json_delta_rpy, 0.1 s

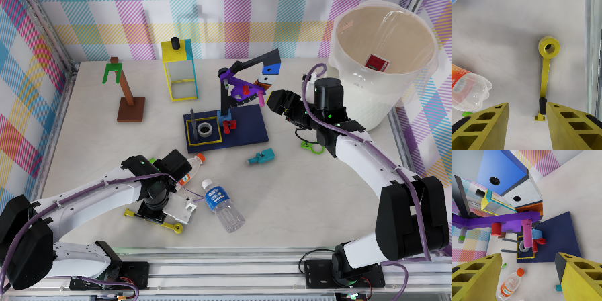R 409 -144 208, 69 57 -45, 9 -69 -72, 58. L 163 174 76, 10 6 -99, -94 32 -8, 39. Camera -166 -6 948, 50 1 -87, -1 -100 -1

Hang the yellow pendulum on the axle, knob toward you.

{"right": {"grip": 0.63}, "left": {"position": {"x": -2.4, "y": 1.1, "z": -1.8}, "rotation": {"roll": 0.0, "pitch": 0.6, "yaw": -0.2}, "grip": 0.43}}
